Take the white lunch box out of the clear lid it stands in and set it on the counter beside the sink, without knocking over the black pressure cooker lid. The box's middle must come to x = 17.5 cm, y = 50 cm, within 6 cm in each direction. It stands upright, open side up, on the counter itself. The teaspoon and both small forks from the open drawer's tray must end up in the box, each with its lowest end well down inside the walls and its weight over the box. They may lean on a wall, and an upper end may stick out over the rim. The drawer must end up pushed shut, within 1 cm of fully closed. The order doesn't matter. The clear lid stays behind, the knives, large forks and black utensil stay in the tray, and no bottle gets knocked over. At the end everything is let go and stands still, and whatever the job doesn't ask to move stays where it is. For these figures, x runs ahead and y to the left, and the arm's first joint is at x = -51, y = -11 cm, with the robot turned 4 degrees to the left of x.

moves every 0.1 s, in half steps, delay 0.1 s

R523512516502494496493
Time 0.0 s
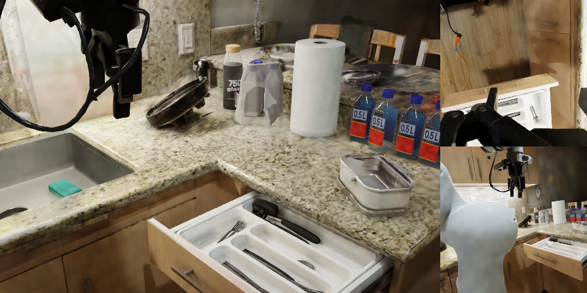C524 R462551405486598515446480582084e416493288

R545522532505488494492
R566534546505482490494
R582540552505478488500
R589542555505476488500
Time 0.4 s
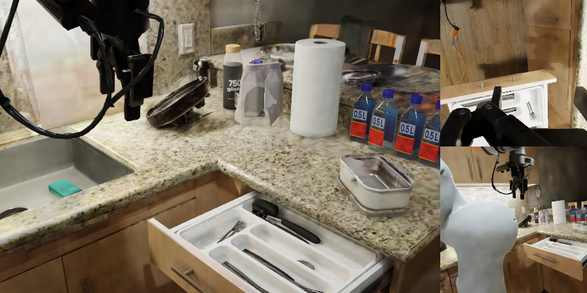C524 R467554410488598517441479578076e419491292

R591538557505476486500
R591534559505476486500
R589532559505476486500
R589532559505476486493
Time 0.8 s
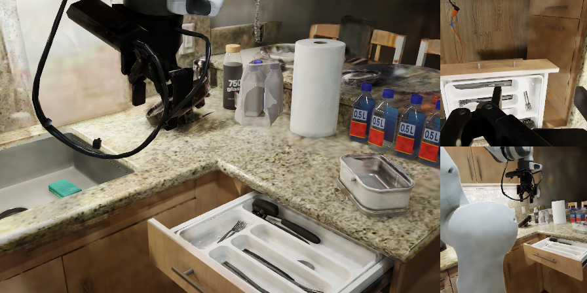C524 R479561418491598519432480571076e426489300

R589532559507476487493
R591534559507476487495
R591534557505476486500
R591534557505476486500
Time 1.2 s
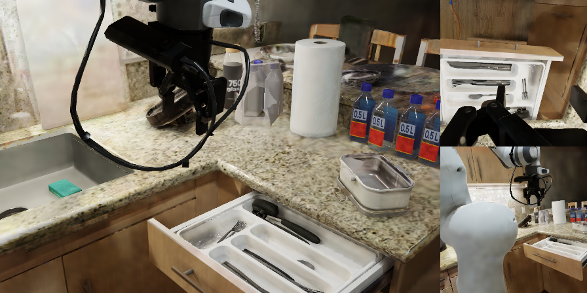C524 R490566426494597522424481562069e433487308

R591534559505476486500
R591534559505476484500
R591534559505476484500
R591534561507476485493
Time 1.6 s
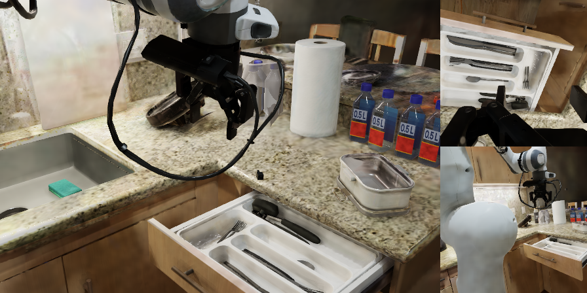C524 R501572433497597525417484553069e440487317

R591534561507476487493
R591534559505476486495
R591534559505476486500
R591534561505476484500
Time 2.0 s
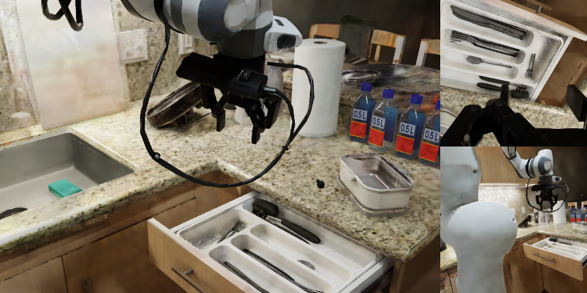C524 R512578441500596528411487544062e448489325

R591534561507476485500
R593534561507476485500
R593534561507474485500
R593534563507474487493
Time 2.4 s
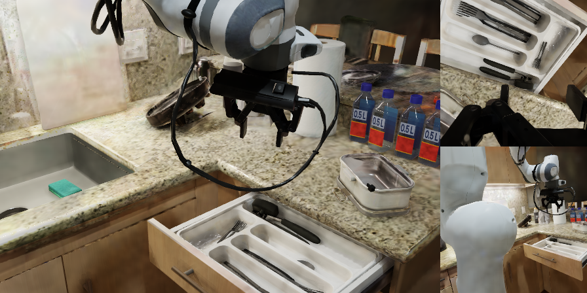C524 R523583449502595531406491533062e455492334

R590534565507476487493
R590534565507476487495
R588534567509476487500
R588534567509476487500
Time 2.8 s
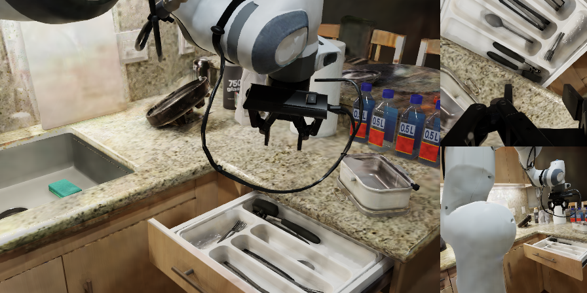C524 R535589457504594534403497522055e463497342

R588534567509476487500
R588534569509476489500
R588534571511476489500
R588532572511476489493
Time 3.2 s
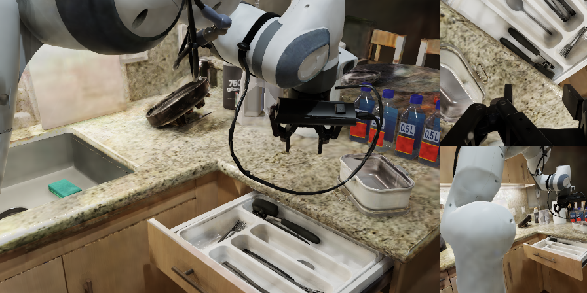C524 R546595464506593537401502512055e471505349

R585532574513476489493
R585532574513476489495
R585532574513476489500
R584532572513478489500
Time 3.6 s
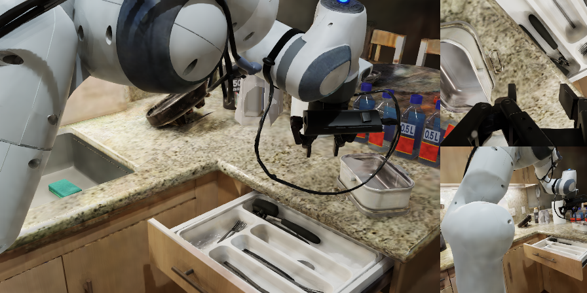C524 R557600472507591541400507501048e480515355

R578528568511478491500
R567522557511482493500
R556518549509484495500
R545512538507486495500
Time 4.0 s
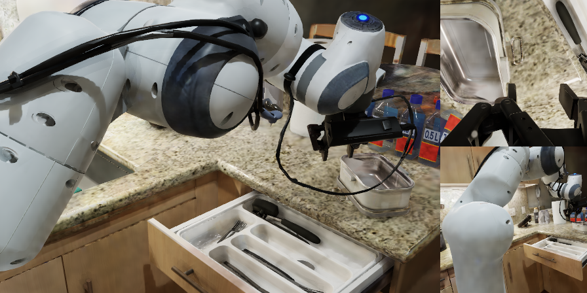C524 R568605480508589546401512493048e487526361

R537508532504486496500
R530504525502488498500
R526504521502488498500
R522504518502490498500
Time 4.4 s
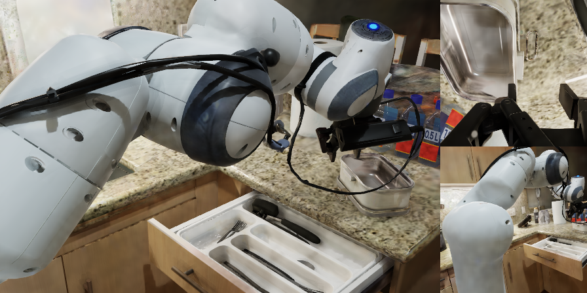C524 R571607483508588547401514490048e489532363

R521504514502490498500
R519504512500490498500
R519504512500490498500
R515502507500492498500
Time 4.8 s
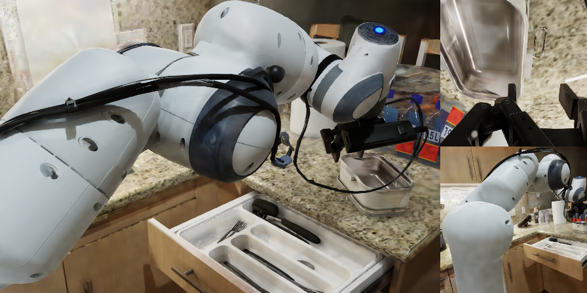C524 R574608485507587548402515488048e491537364

R512500505500494498500
R506500501
R504498498
R502496498
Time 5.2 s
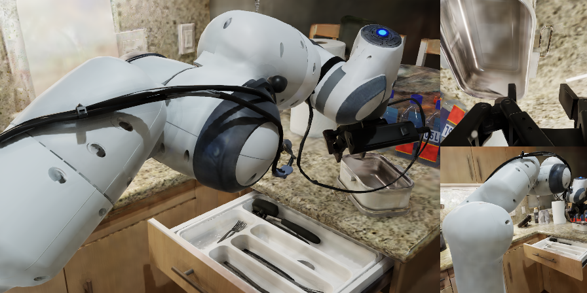C524 R575608486507587549402515487048e492539365

R502496498
R502498496
hold
hold
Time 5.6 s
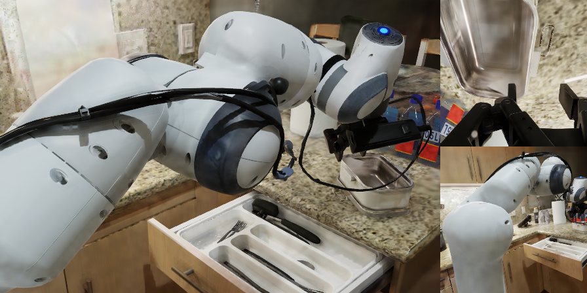C524 R575608486507587549402516485048e492540365

hold
hold
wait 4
R504528504504502500500
R507558511506502501500
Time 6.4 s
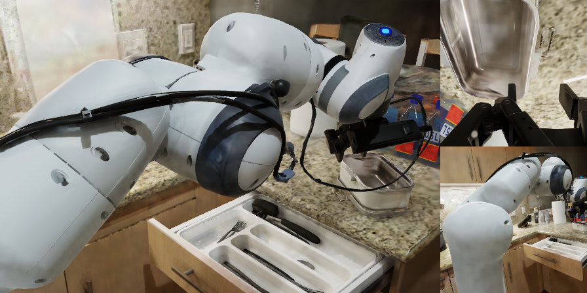C524 R575608486506587549402516485048e493541365

R511582511508502501500
R515590513508502501500
R515568511508502499500
R513538513508502499500
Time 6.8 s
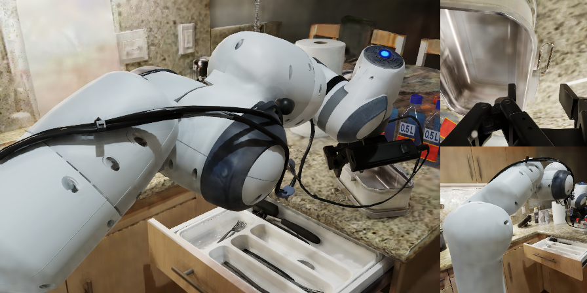C524 R575621485505587548402514485048e494545366

R511512513508502497500
R509498513508502497500
R507494513506502497500
R507496511506502499460
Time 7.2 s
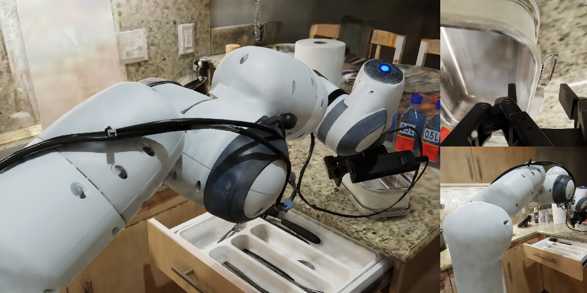C524 R576623486505587549402514485048e495548366

R507498509506502499460
R505498509506502499460
R503500508506502499464
R503498508506502499472
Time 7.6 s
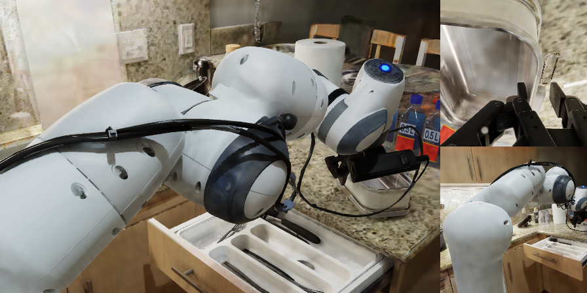C524 R576623486506587549402515485019e495548366

R503500506504502498481
R501500506504502500483
R502500504504502500483
R500500502502502500483
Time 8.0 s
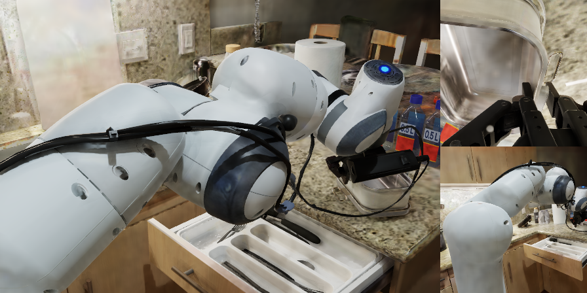C524 R577623487506586551402515486017e495548366

hold
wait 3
R496462500
R496420498
R496422498
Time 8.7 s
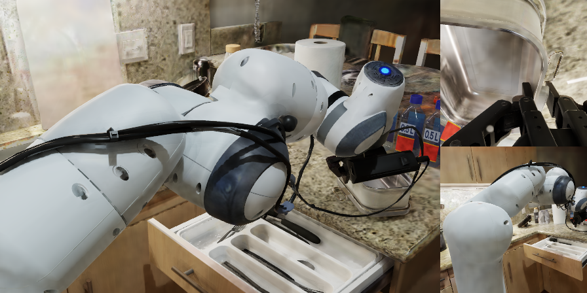C524 R577622488507585552402516487017e494548366

R496432496
R493458491
R493478489495500506490
R491488487493500505490
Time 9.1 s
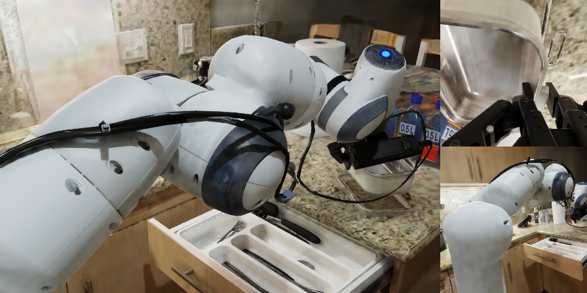C524 R578614489508584553403518486017e494545366

R493488487495500506490
R497486490
R501486492
R501490494
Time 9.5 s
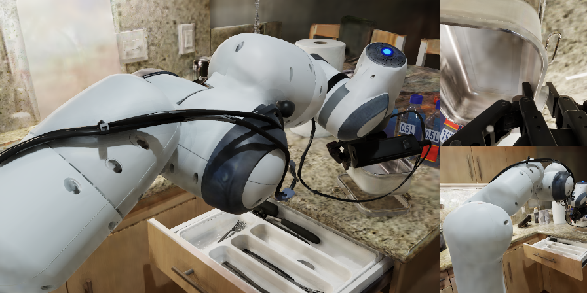C524 R577614488506585552402516486017e494545366

R500496496
hold
R500504500
R500504500
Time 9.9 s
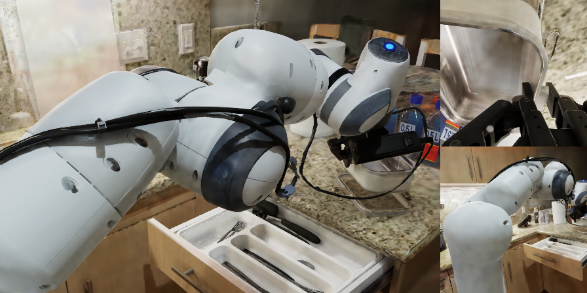C524 R576613487506585552402515486017e494544365

R500504500
R500504500
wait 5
R475500512
R446500521
